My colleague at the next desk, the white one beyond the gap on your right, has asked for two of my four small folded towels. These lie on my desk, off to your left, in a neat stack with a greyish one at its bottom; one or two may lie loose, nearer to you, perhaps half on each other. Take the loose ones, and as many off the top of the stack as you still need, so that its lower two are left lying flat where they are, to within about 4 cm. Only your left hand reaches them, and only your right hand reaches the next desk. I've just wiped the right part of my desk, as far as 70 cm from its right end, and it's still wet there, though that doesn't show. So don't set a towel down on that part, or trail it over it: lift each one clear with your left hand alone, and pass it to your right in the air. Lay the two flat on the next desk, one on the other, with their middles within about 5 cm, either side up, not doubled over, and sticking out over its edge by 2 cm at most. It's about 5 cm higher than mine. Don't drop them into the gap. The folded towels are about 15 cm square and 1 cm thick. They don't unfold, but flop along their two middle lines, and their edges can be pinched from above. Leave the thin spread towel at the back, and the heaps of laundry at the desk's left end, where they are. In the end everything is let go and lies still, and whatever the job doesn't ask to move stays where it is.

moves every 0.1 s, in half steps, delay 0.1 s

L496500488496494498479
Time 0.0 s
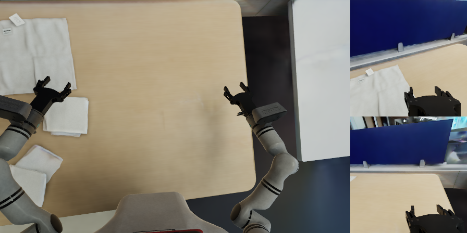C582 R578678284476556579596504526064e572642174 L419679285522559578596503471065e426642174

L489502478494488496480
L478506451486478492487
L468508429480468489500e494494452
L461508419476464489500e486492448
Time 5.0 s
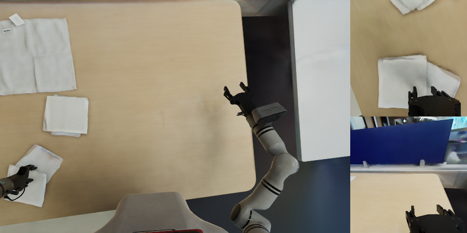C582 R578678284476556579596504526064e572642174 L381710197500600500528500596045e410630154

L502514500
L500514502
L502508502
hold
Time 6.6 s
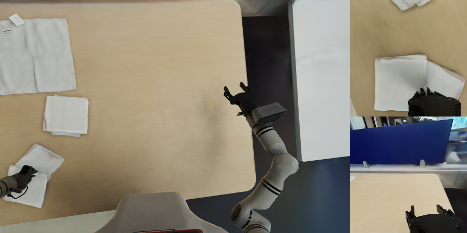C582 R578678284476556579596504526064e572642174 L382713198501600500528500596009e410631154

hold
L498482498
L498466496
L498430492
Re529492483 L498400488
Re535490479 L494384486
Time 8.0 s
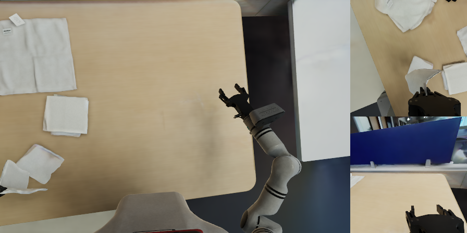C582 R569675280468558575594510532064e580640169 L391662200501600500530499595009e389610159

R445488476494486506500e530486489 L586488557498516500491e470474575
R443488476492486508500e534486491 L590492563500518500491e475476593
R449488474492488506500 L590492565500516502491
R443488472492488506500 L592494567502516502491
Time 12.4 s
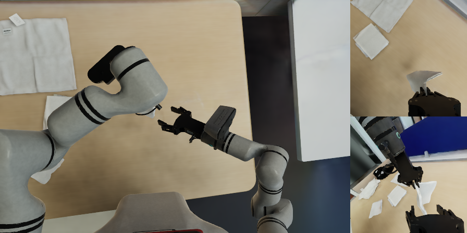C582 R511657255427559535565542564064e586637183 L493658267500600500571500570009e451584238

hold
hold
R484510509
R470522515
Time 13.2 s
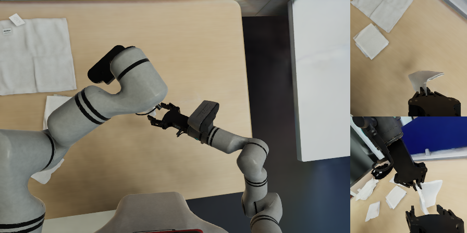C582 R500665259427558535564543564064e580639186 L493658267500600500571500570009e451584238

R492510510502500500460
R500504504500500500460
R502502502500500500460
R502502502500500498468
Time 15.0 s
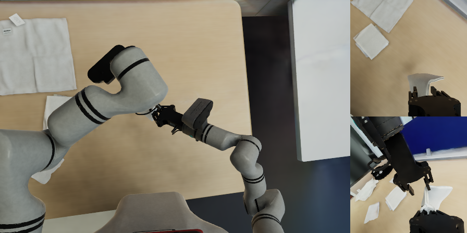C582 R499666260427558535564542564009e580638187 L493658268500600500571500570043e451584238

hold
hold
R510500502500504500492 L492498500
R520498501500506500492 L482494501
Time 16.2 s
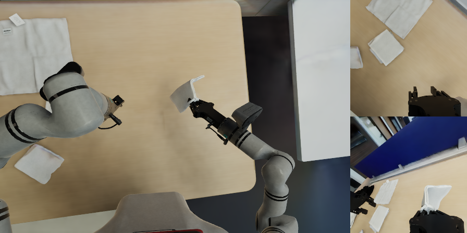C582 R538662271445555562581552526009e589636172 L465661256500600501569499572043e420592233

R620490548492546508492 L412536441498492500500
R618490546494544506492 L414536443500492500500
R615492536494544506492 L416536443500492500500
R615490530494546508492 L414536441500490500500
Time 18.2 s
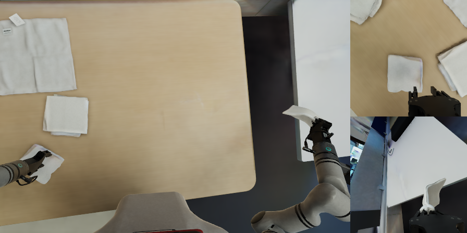C582 R651657247550566556486570430009e587636169 L398699213500600500557500582043e384602165

R568498452500534508492
R555496462500526506492
R533498477500516504492
R524498485500510502492
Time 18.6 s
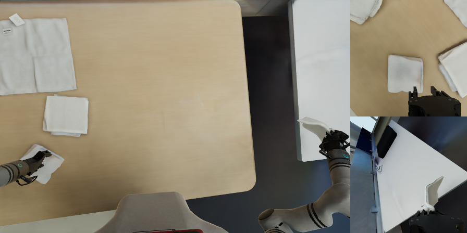C582 R663656238557569545469569434009e591634171 L398699213500600500557500582043e384602165

R510500496
hold
hold
hold
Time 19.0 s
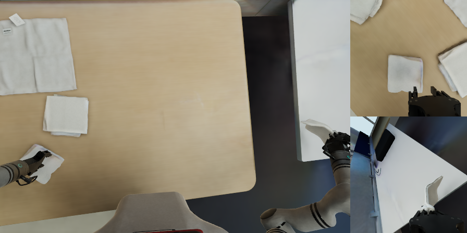C582 R664656238557569544467569435009e592634171 L398699213500600500557500582043e384602165

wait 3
R510502500502502500492
R522502499506504502492
R550504500512506502492
R572506500518508501492
R592506495524512501492
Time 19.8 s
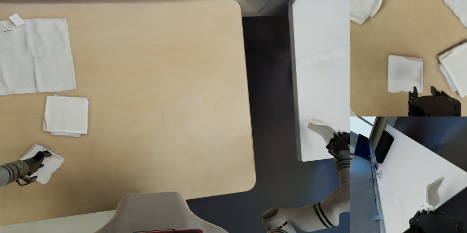C582 R674657238558566547463573443009e594633172 L398699213500600500557500582043e384602165

R604506497526514503492
R608506496528514503492
R608504500528512501492
R584510493524512501492
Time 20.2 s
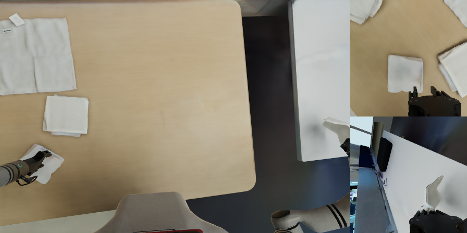C582 R696660236561558553457581461009e598629172 L398699213500600500557500582043e384602165

R562512490520510501492
R517528479512506502492
R485538468506504500492
R465554461
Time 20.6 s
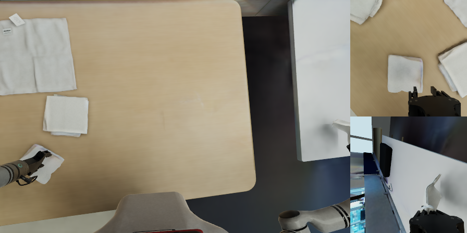C582 R702665233564553556455585471009e598629171 L398699213500600500557500582043e384603165

R457558459
R459558461 L500512502
R461558463 L500526502
R467558467 L502542504
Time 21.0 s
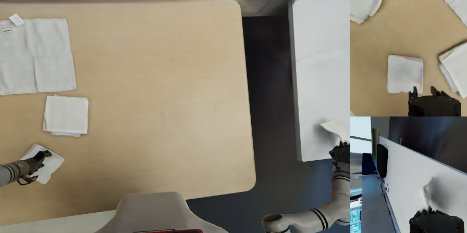C582 R693677225564553556455585471009e590634167 L398702213500600500557500582043e384604166

R471558473 L504554506
R475560479 L506546506
R479562483 L506534506
R486554486 L502524504
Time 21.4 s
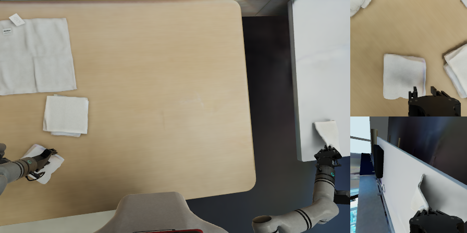C582 R689688221564553556456585471009e585637165 L399711214500600500557500582043e387609166

R488548488 L500518502
R494530492 L500514502
R496520496 L500512502
R498508498 L500506502
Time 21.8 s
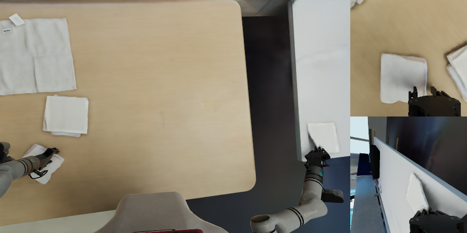C582 R687696219564553555455584471009e584637165 L399714214500600500557500582043e388611167

hold
hold
hold
R502498500502500500521 L500502502502500500460
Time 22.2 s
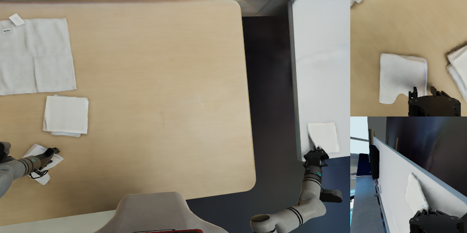C582 R687696219564553555455584471009e584637166 L399714214500600499557500582043e388612167

R502498500500500500521 L500504500502500500460
R500500500500500500516 L500504498500500500468
L500502498498500500488
L500502498500500500491
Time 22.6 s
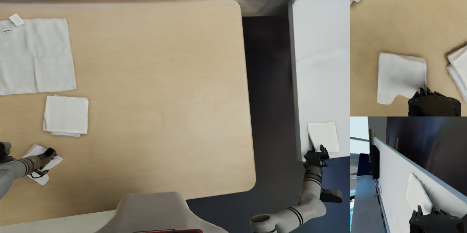C582 R687696219564553556455585472029e584637166 L399715214500600500557500582009e388612167

L500502498500500500491
L500502498500500500491
hold
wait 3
R492492494 L498482498
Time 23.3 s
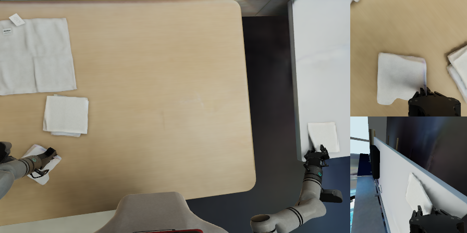C582 R687696219564553556455585472029e583638165 L399715214500600500557499582009e388611166

R484484487 L498464496
R465468469 L494426494
R448456454 L490396488
R433454468496492496536 L486382486
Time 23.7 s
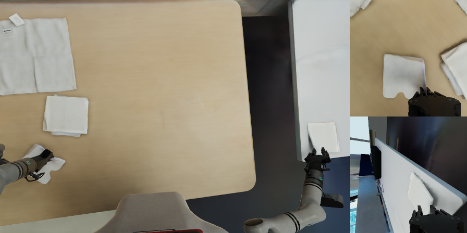C582 R681688214564552556455585473029e576639161 L399701214501600501557498582009e385604165

R420458491494484494536 L485378484
R413466537492474490524 L488378486e484428489
R414472565492466486506 L492380488e490430490
R409476583492462486500e477494477 L510400496
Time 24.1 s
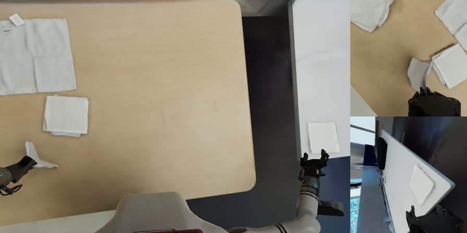C582 R664680221557550565468586461064e566640155 L398676212501600501557498582009e381589164

R415474579491464484500e485492472 L522414505
R419472577491462482500 L543434523498504502491
R419470577491462484500 L555450532498506502491
R413472583491462484500 L578468547500510500491
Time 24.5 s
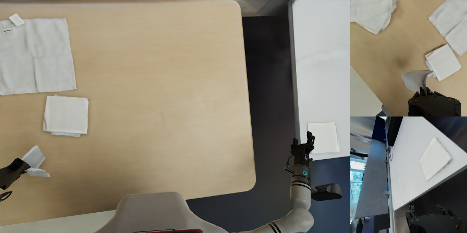C582 R646675238543549576491586449064e564639152 L406662216501600499557500582009e380581173

R415472583491462482500e520492487 L588482555502508500491
R411472581491462484500e533488481 L598488565504510500491
R420470569491462480500 L602492565502510500491
R418474563493460480500 L604492569502512500491
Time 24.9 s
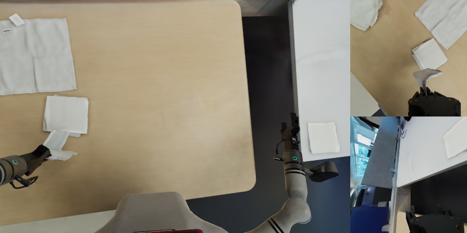C582 R627669254527550583516582445064e568638151 L425660227500600499559501581009e384583197

R410476561495458482500 L606494567502512500491
R410476553495460484500e548486496 L606494563502510500491
R408474549497460484500e554484498 L608494562502510500491
R409476539497458480500 L606494561502508500491
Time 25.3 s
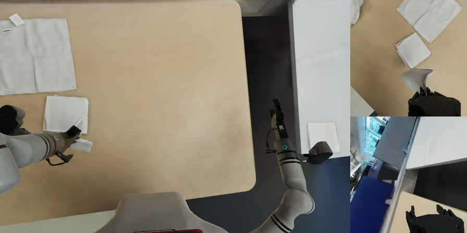C582 R608665266507551586541577451064e576637152 L446659240500600500564501577009e399587220

R405480535499458482500 L606494559500508498491
R401482527499456484500 L604496559500508500491e604510561
R401482519501456484500 L604496557502508500491e608506550
R398482511503456484500 L604496553500508500491
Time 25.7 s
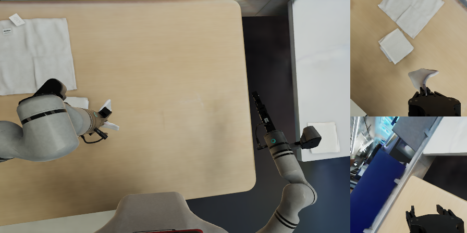C582 R587661272486551585564570468064e583635154 L467659253500600500567500575009e420587234

R398486505502456486500 L602496553500508500491
R396488497502456486500 L594496549500506500491
R394488492506454486500 L581496541500506500491
R393490484506454488500 L563496532
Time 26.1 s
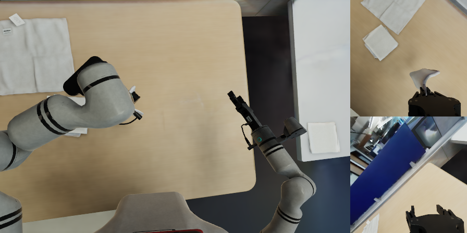C582 R565659271465552578578563493064e589633158 L485658264500600499570501572009e439585239

R393492478506454488500 L553498524
R391492472506454488500 L535498515
R391494470506454488500 L522498509502502500491
R391494470508452488500 L510498506
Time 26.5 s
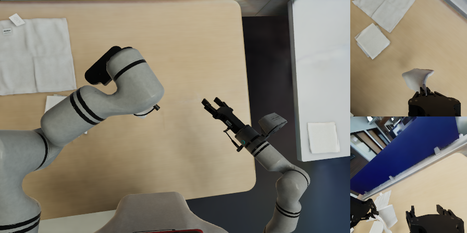C582 R543658266445553565580555522064e593632164 L493658267500600500571500571009e449583239

R391492470508452488500
R393492470508454488500
R395492471508454488500e494506574
R413494477506462490500
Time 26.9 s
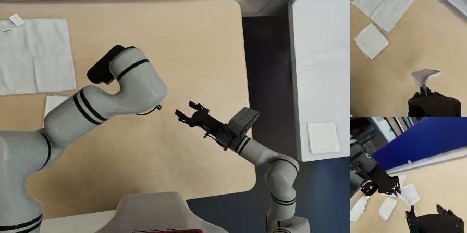C582 R521657259431556546572547551064e594632175 L493658268500600500571500571009e450583239

R425496480504470492500
R454498488504480494500
R472498493504488496500
R488500496500494498500
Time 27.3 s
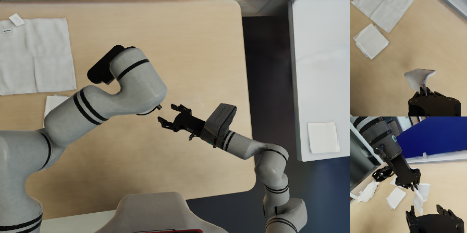C582 R510657257427558536565542563064e593632185 L493658268500600500571500571009e450583239

R494500498
hold
hold
hold
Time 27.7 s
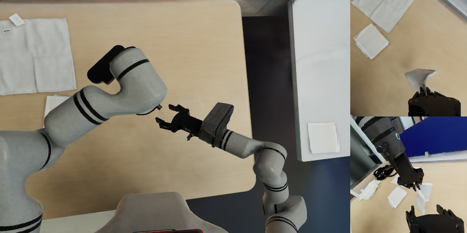C582 R509657256427558535564542564064e592632186 L493658268500600500571500571009e450583239

hold
hold
hold
hold
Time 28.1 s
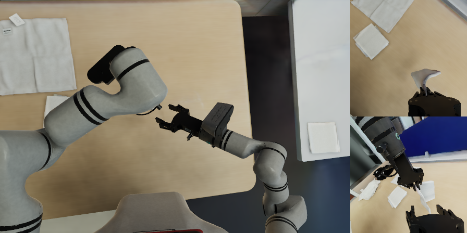C582 R509657256427558535564542564064e592632186 L493658268500600500571500571009e450583239

hold
hold
hold
hold
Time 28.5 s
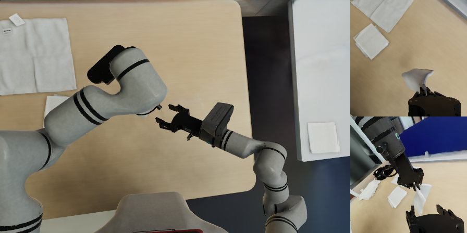C582 R509657256427558535564542564064e592632186 L493658268500600500571500571009e450583239

hold
hold
hold
R486512506
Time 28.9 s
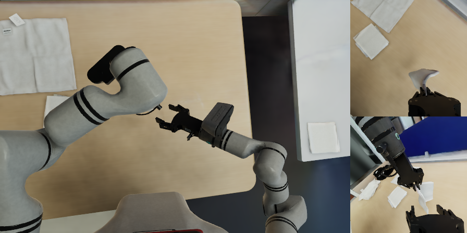C582 R509657256427558535564542564064e591633187 L493658268500600500571500571009e450583239

R470524513
R451532522
R441538528
R453528520
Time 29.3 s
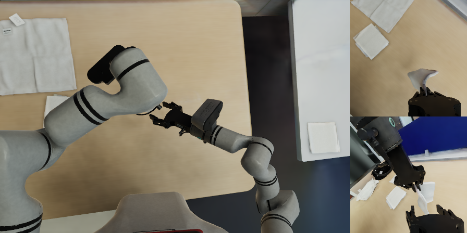C582 R501664261427559535565542563064e587635189 L493658268500600500571500571009e450583239

R468516511
R486506506502500500460
R494500502502500500460
R498496500502500502460
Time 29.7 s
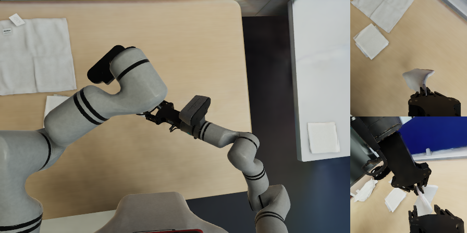C582 R498666262427559535565542563032e583636191 L493658268500600500571500571009e450583239

R496496498500500502468
R498498498500500500480
R498498500500498500492
R498498500500498500492
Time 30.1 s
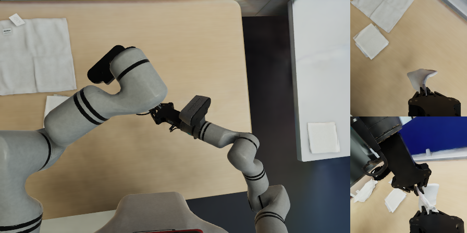C582 R497666262427558535564542564009e583636191 L493658268500600500571500571009e450583239

R500500500500500500492
hold
hold
hold
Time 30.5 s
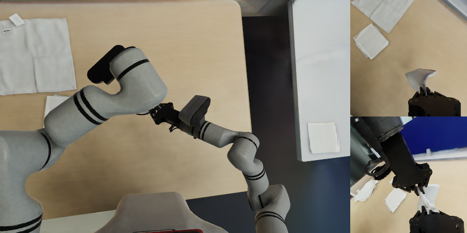C582 R497666262427559535564542564009e583636191 L493658268500600500571500571009e450583239

hold
L500500498498500500536
L500500498498500500536
L500500500500500500529
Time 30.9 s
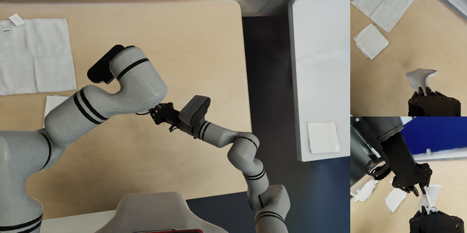C582 R497666262427559535564542564009e583636191 L493658268500600500571500571034e451583239

L500500500500500500510
hold
hold
hold
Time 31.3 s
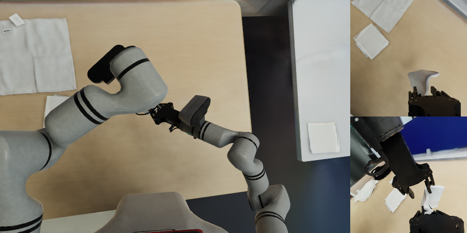C582 R497666262427559535564542564009e583636190 L493658268500600500571500571043e450583239

hold
R510498502500504500492 L492498500
R522498501500506502492 L486496500
R550498502498512502492 L466490501
R572496502496520504492 L452486500
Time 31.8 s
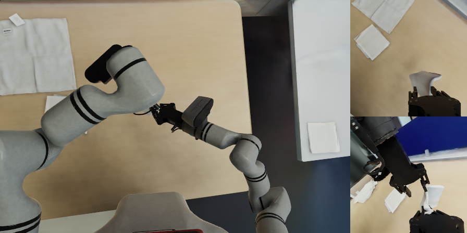C582 R502665262428558538567543561009e585636186 L490657267500600500571500570043e446583239

R599494515496530504492 L432486500
R615492524494538506492 L420486497
R621490538494542506492 L414490495
R619492542494544508492 L418496495
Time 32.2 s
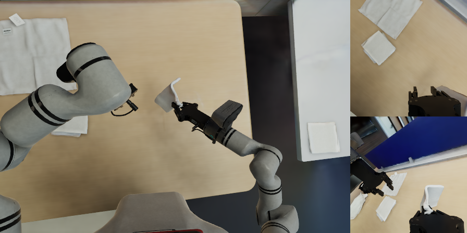C582 R524663267437557553578549540009e590635177 L475654266500600500571500570043e434583238

R622490546494544508492 L434498494
R622490546492544508492 L448500494
R622490546494546508492 L466500495
R621492542494546506492 L476500497
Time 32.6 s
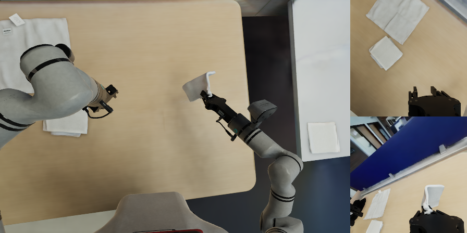C582 R549660277454555569582556510009e591634172 L464654265500600500571500571043e424583236

R621492534494546506492 L490498500
R619492526494544508492
R617494514494544508492
R616496506494546508492e486508496
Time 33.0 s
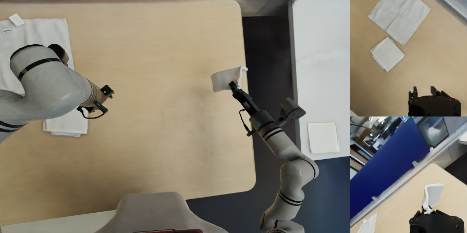C582 R575658283476556579576561480009e591634170 L463654265500600500571500571043e422583236

R612496494496546508492e480512495
R606496486496546510492
R607496474496546512492
R607496468496546510492
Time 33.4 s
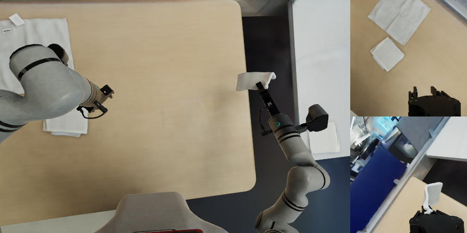C582 R598657281499557582559566454009e588636169 L463654265500600500571500571043e422583236

R605498459496546510492
R602498453498546510492
R604500441498548512492
R600500435498548512492
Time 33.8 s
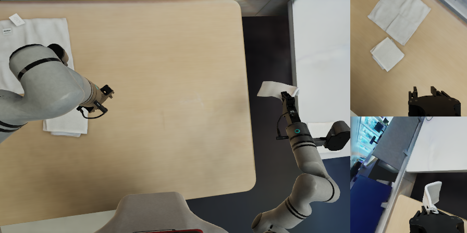C582 R620656271522560577533570436009e586636167 L463654265500600500571500571043e422583236

R600500429498548512492
R598500427498548512492
R600500425496548512492
R600498425498548512492
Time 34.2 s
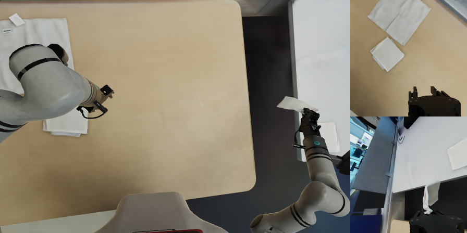C582 R641656255542564564501571429009e587636166 L463654265500600500571500571043e422583236

R594498431498544510492
R584500437498542510492
R568496452498534508492e519492523
R555496460498526506492
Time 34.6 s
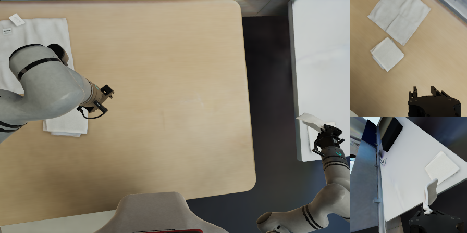C582 R659656241554568549474569433009e590635169 L463654265500600500571500571043e422583236

R535498477500516504492
R522500485500510502492
R510500494
R504500498
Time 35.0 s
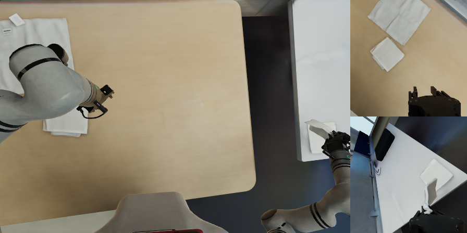C582 R664656238557569544467569435009e592634171 L463654265500600500571500571043e422583236

hold
hold
R514500500502502500492
R524500501504502500492
R552500502512506502492
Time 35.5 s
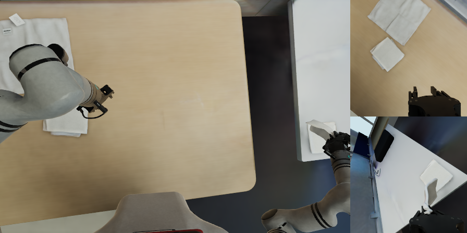C582 R667656238557569544466569437009e593633171 L463654265500600500571500571043e422583236

R574500504518508501492
R594500501522512501492
R604500505526512503492
R610500504528514503492
